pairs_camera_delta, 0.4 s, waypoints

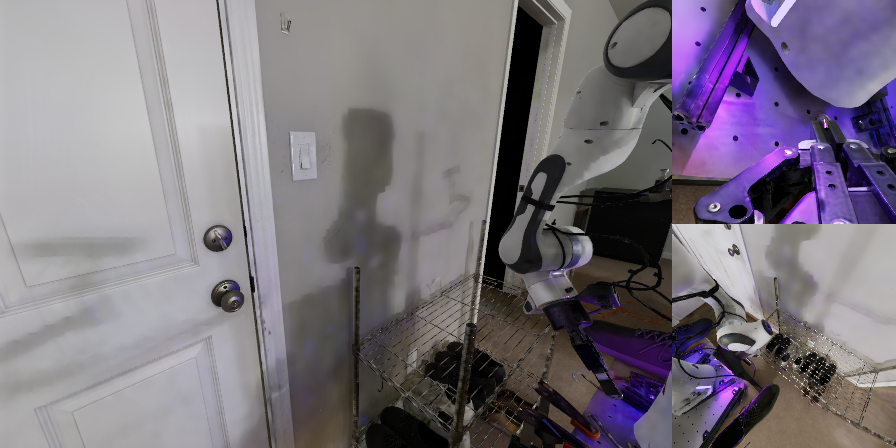R 536 322 526, 10 81 -58, -72 -35 -60, 5. Camera 533, -3 -96 -27

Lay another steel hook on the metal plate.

position x=+9 y=+28 z=-13 rotation rx=+2.1 ry=+1.1 rz=-0.5 grip=-5
